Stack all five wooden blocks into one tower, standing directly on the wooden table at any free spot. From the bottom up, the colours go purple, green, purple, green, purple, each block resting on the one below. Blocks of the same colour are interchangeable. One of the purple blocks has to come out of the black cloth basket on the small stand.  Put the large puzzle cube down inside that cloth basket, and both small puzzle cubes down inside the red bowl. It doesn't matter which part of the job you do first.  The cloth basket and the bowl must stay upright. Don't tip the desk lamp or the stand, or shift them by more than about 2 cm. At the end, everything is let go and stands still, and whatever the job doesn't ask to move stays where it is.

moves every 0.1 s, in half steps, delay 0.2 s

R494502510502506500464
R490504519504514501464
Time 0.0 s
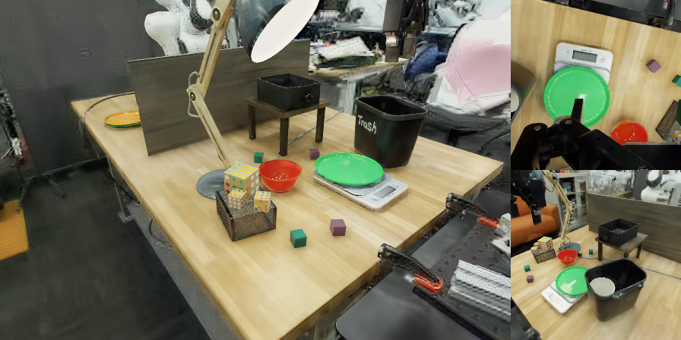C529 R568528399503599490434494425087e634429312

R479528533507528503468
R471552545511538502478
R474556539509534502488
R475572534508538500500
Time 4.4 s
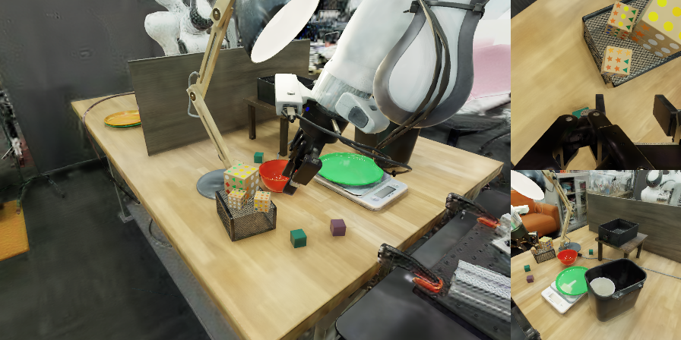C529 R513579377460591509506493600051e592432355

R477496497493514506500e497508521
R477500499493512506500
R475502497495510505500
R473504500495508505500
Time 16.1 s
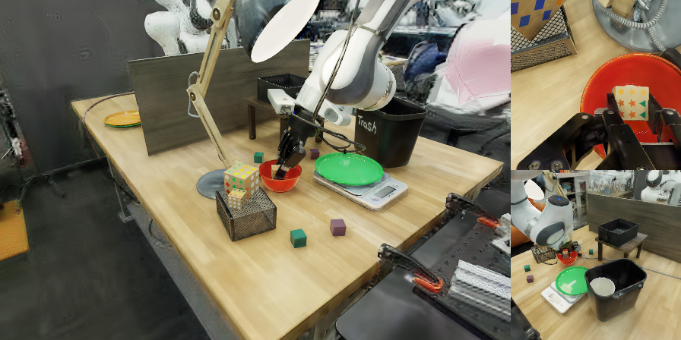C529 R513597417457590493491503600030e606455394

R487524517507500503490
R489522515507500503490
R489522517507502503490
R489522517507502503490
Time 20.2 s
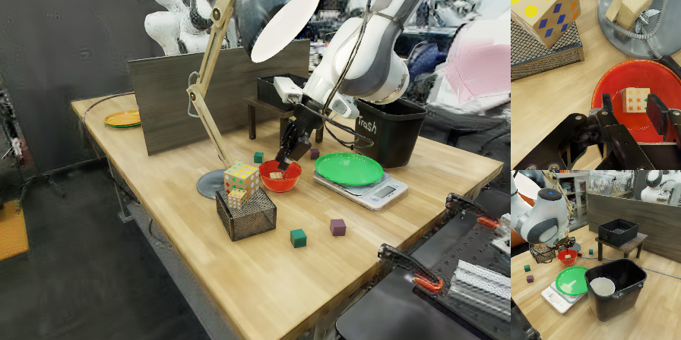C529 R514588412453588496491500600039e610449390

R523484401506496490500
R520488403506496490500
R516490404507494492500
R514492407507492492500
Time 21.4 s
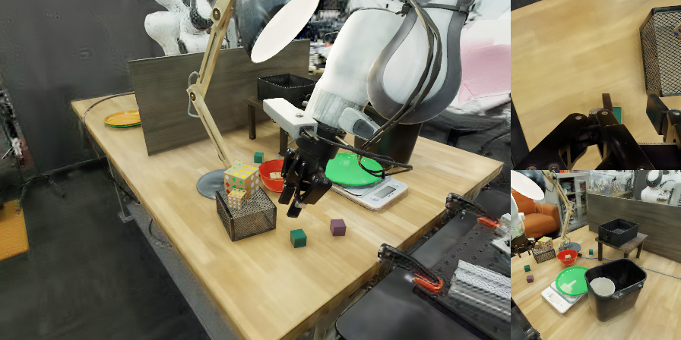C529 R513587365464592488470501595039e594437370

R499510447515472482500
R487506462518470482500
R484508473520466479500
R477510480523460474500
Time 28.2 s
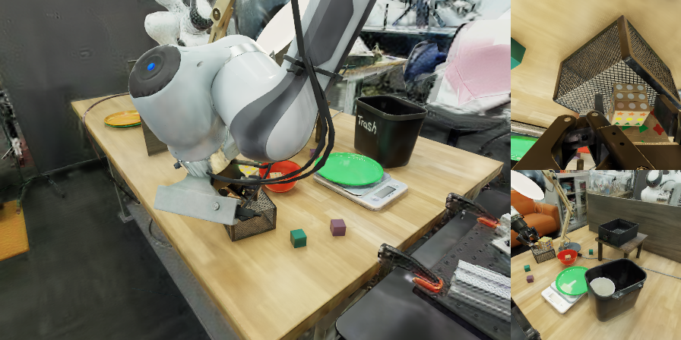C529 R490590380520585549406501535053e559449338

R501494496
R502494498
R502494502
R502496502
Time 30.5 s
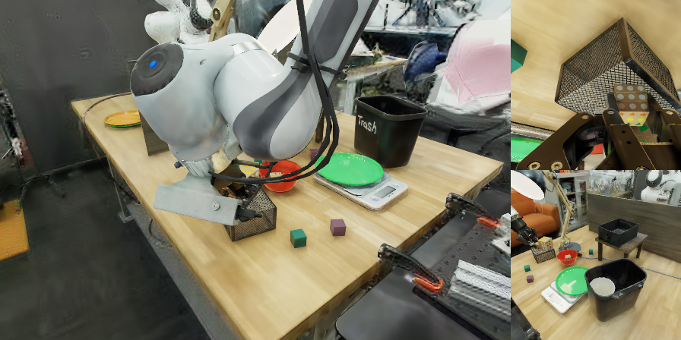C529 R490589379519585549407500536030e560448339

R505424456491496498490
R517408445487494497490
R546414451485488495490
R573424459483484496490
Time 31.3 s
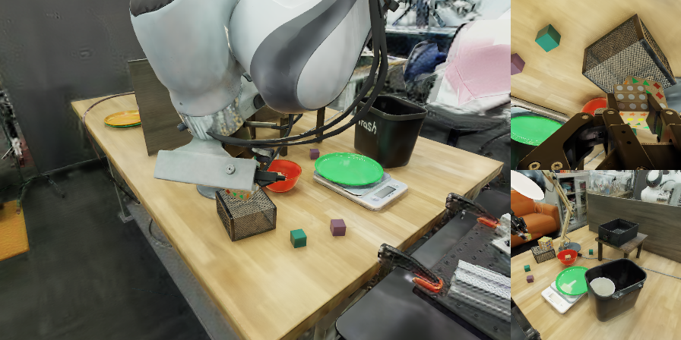C529 R496572370516587546404502529030e575436336

R601498511482466500490
R597502522484460502490
R585504524486460501490
R581508531486458501490
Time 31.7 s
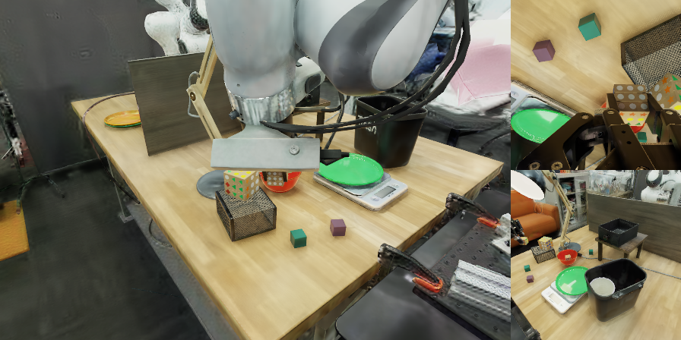C529 R511571370512590541402506517030e587430337

R578510538486454501490
R558508532488462503490
R556510539488458503490
R551514544488452503490
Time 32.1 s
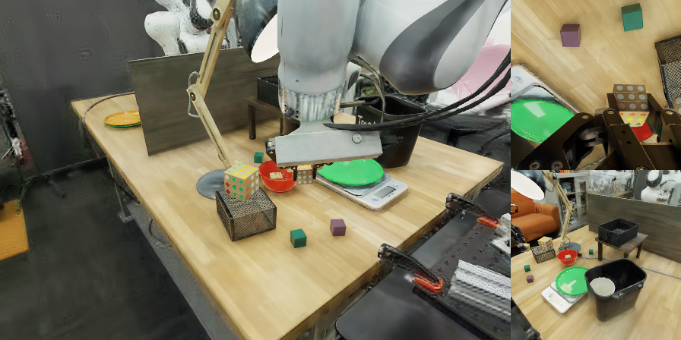C529 R524573375506592538400508497030e597427338

R549518555488446503490
R549520563488444503490
R538522569490444500490
R528522572490444500490
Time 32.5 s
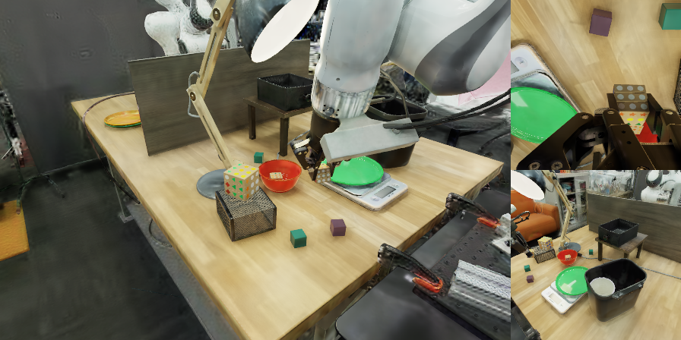C529 R533576382498594534404507475030e601426341

R514526573492444500490
R504530575492442500490
R489532580493442497490
R480532586495442497490
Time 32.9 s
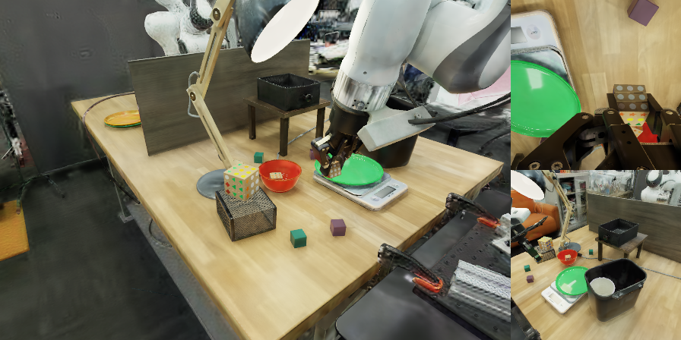C529 R539579390489595528414505450030e602427346

R468530587496442499490
R462530586496442499490
R456528579496442499490
R451524576494440501490
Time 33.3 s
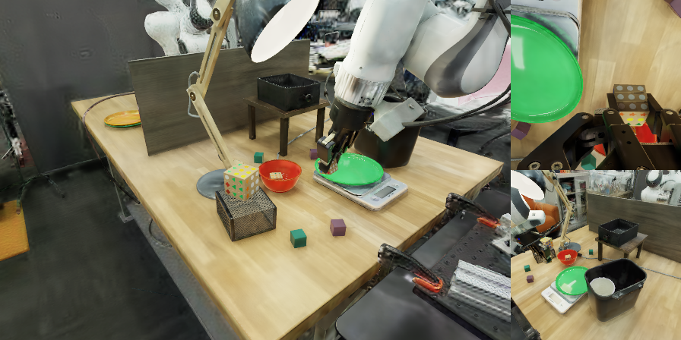C529 R539582399485596522431505428030e597429353

R447520573495438503490e532538610
R443518574494438501490e543542613
R440516573494440501490
R435516568492442502490
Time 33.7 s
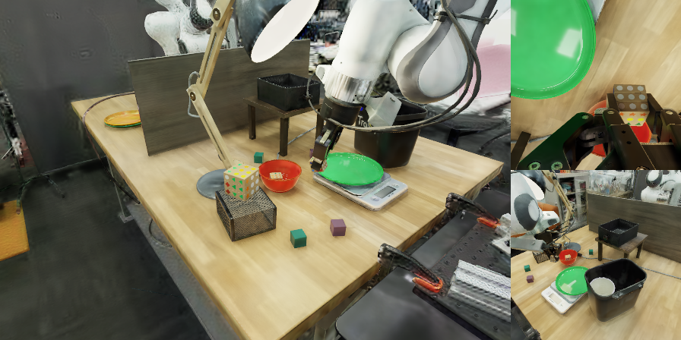C529 R535584407482597515453505412030e599433363

R444512551493460504490
R444512545493464506490
R447510538495466505490
R451508537495466503490
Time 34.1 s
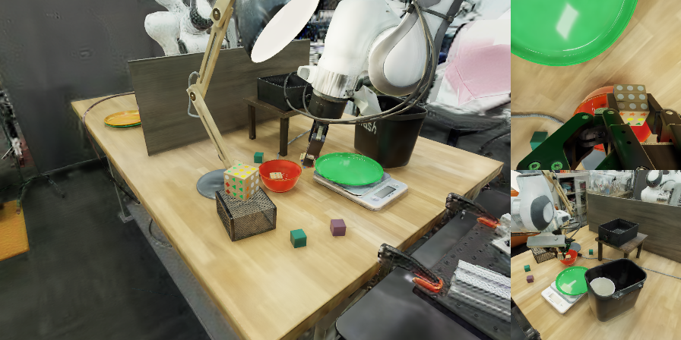C529 R530586414480598507480503402030e605438375

R458506534495476503490
R462506533495480503490
R466506532495482503490
R466506532495480503490
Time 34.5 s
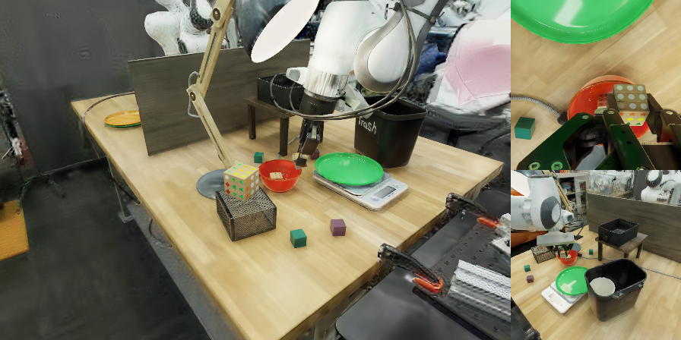C529 R526587416480598504493503400030e608441381

R468504530497482503490
R468506530495482505490
R470510529495482503490
R473508526495486505490
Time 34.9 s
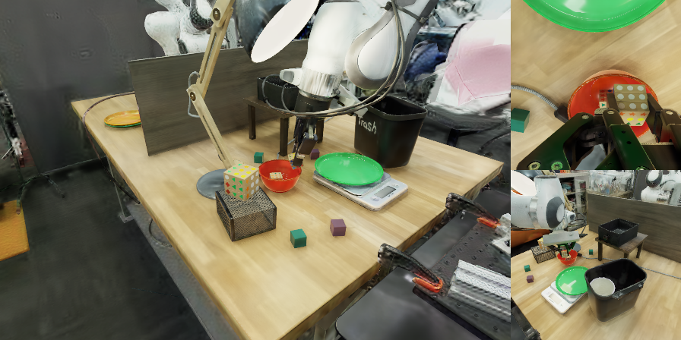C529 R524588417480598501503502400030e609444384

R477504526497492505490
R480502523497496505490
R484500520
R486498521
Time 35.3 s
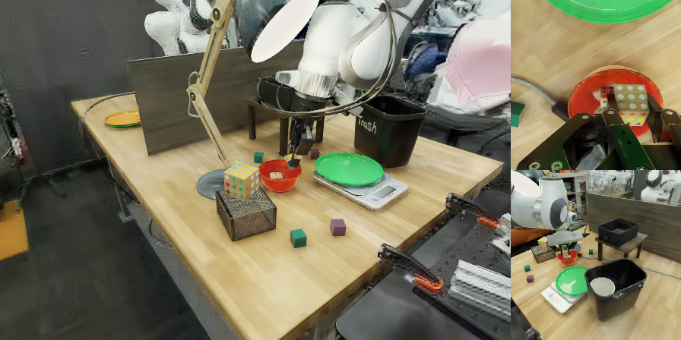C529 R522589418480598499509501400030e609446387

R486498521
R487498517
R490500510
R495502503
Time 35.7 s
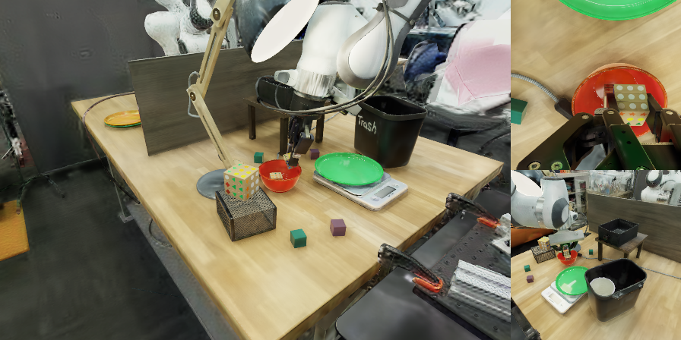C529 R521589420479598499510501400030e610447388

hold
hold
hold
hold
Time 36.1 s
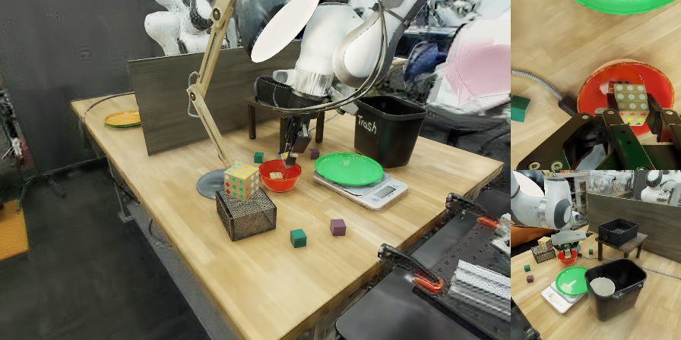C529 R520589421478598498510500400030e610448389

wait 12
R504504499
R505512497
R505514497
R503520497
R502522500
R498522498
R494524499
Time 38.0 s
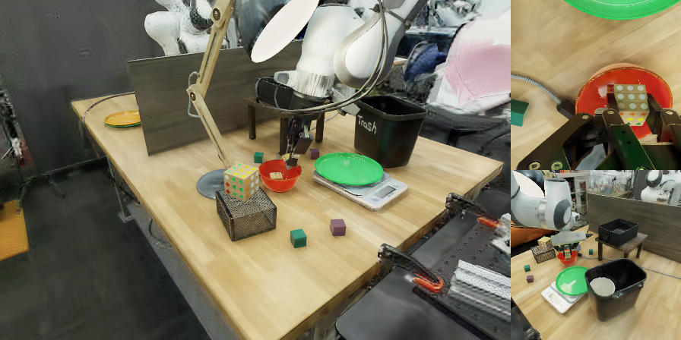C529 R521590421479598497509499400030e610448389

R491528498
R489526498
R486528501
R482530502501500506490
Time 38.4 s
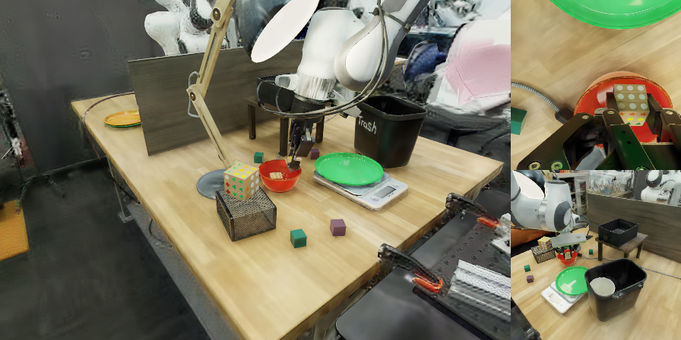C529 R523592420481598497510499400030e609448389

R480530500501500506490
R480530500501502506490
R478532503502502508490
R479530505500502508490
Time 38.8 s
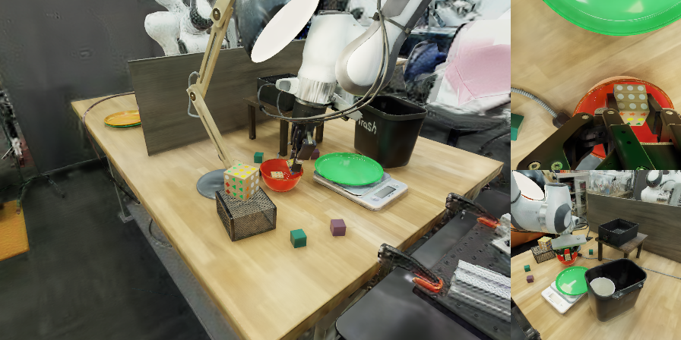C529 R524594420482598497511499401030e608449390

R479530505499502506490
R477526505499502506490
R477522505501502506490
R477520505501502506490
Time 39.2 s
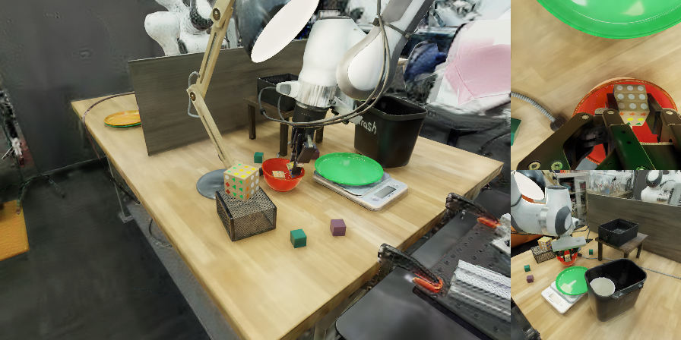C529 R524596420481598497511499401030e607450390

R479518505501502506490
R479518505501502506490
R479516505501502506490
R480516502499502506490
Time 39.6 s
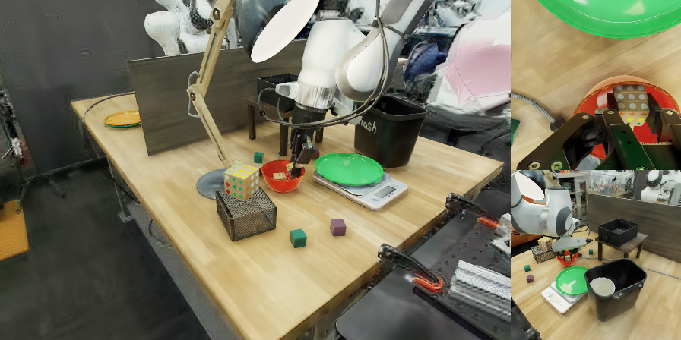C529 R524596420481598497511499401030e607451391

R486512501
R492506502
hold
hold
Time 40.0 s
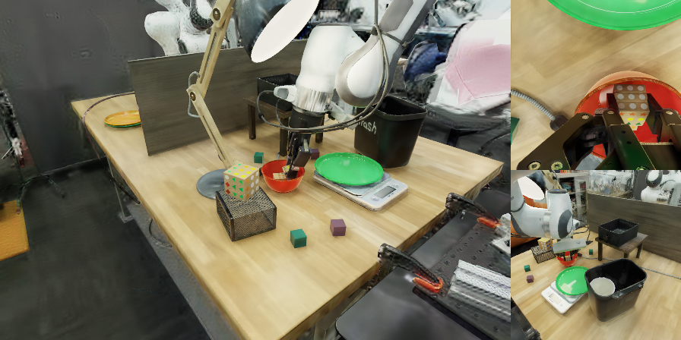C529 R521599420479598497510500401030e606453393

R502496500
R502496500
R502496500
R502496500
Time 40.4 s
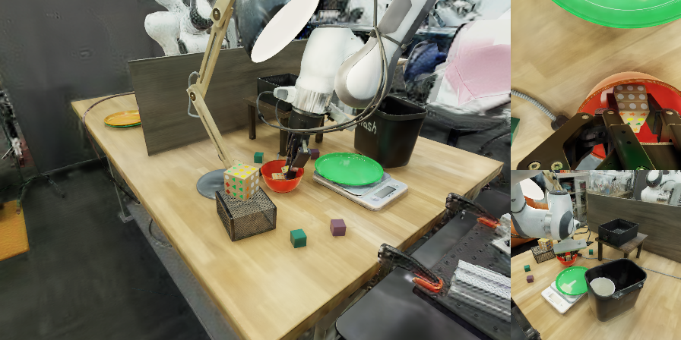C529 R521599421478598498510500400030e606453394

R502496498
R502496498
R504496499
R504496499
R503496497
R503496497
R503496497
R503496497
R503498497
R503500495
R503500495
R503500497
hold
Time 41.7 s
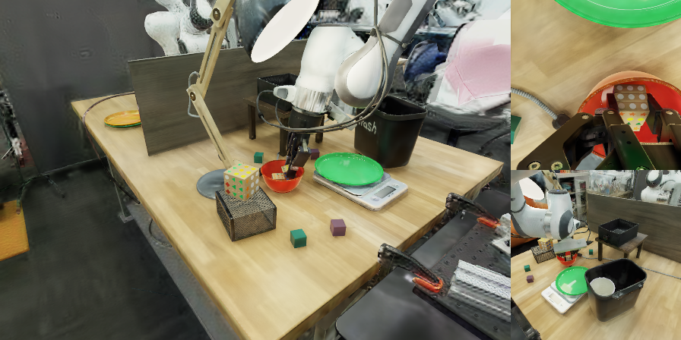C529 R521598421478598498510500401030e606453393

hold
hold
hold
R500500500500500500514
R500500500500500500509
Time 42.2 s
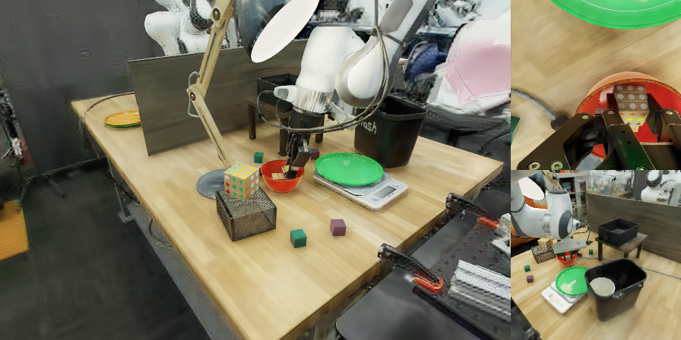C529 R521598420479598498510500401030e606453393

R500500500500500500509
hold
hold
hold
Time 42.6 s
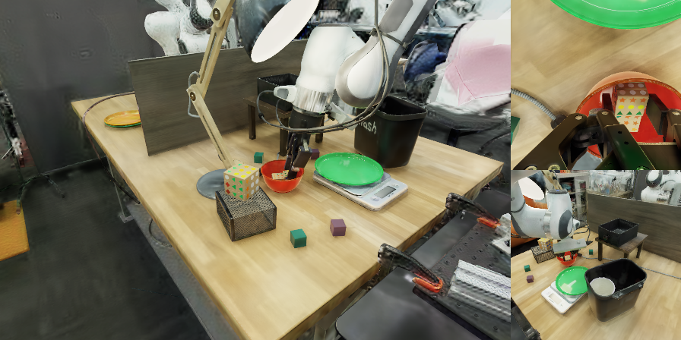C529 R521598420479598498510500401038e606453393

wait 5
R502490500
R504478501
R513460501500502500500
R521448502500504498500
R550456493498516492500
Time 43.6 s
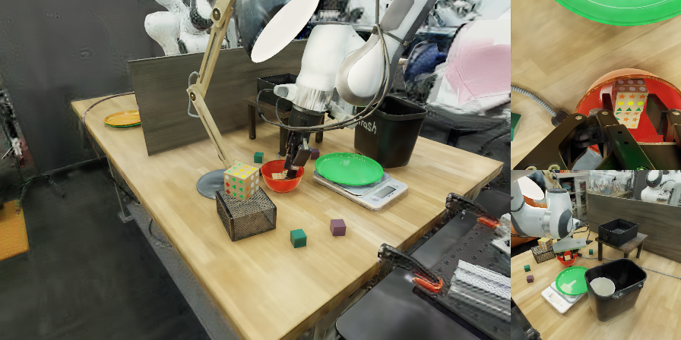C529 R521597420477597498510500400038e607452392

R572468484497524488500
R592482471497534486500
R598488462497540486500
R579490466498536490500
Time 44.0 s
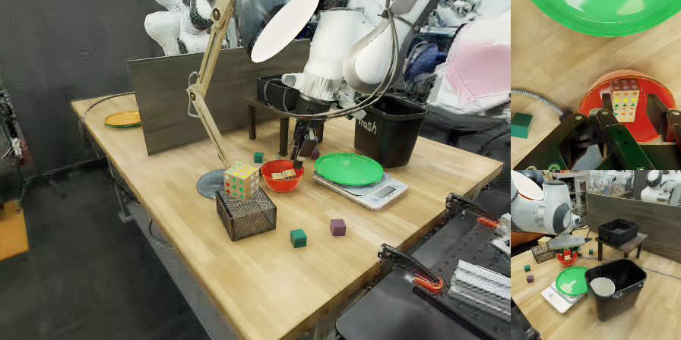C529 R526591420478598499501499400038e611447388

R571490462500538492500
R570490456501540494500
R555492463501534496500
R548490450501536496500
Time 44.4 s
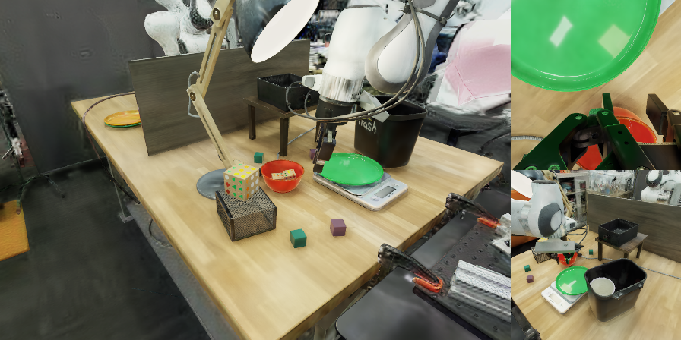C529 R538591413484599500482497402038e612440380

R540490440501540496500
R528490449502534498500
R513488438503536497500
R499486433503540497500
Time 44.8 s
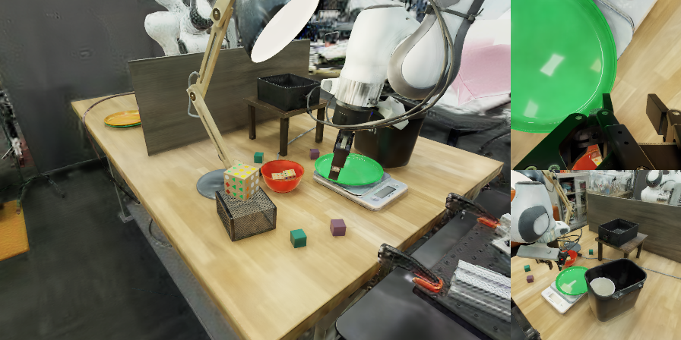C529 R547591405487599500464495407038e610436373

R494486444503534497500
R478484439503536497500
R468484439504540499500
R469486452504534499500
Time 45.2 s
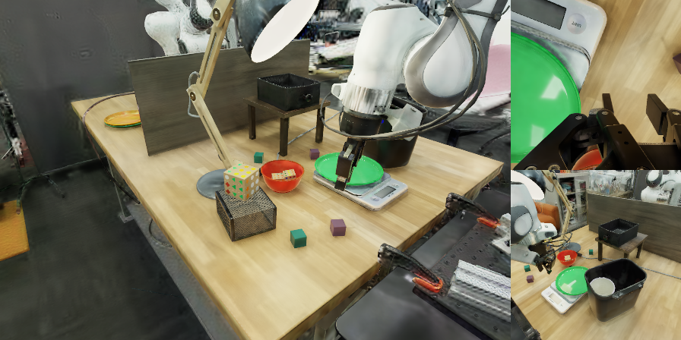C529 R548591394489599501448496415038e605432365

R458488448504536499500
R449490446504540499500
R454492457502532502500
R446494452502534500500
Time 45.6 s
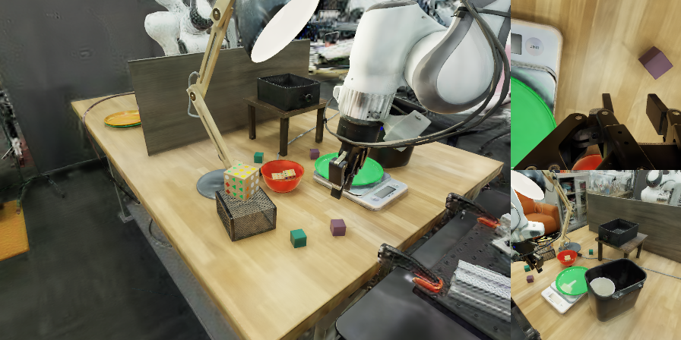C529 R544590384492600504432497426038e599430358

R443496453504538499500
R451498466503532497500
R443500465503532495500
R443502474505532495500
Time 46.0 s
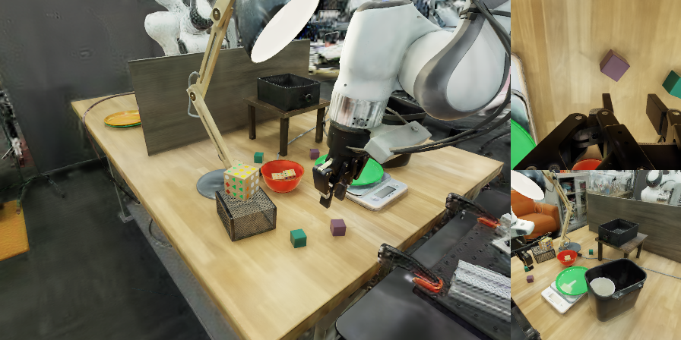C529 R537589375491599505419496441038e595430353

R441504476505530495500
R444510480503526495500
R451516484503522493500
R459520491501518494500
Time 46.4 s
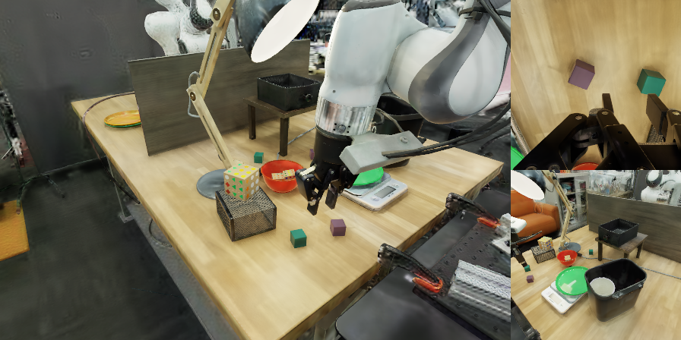C529 R530588368492599508411497455038e592430350

R464524494501516494500
R469524497501512494500
R473526500501510494500
R476528501501508494500
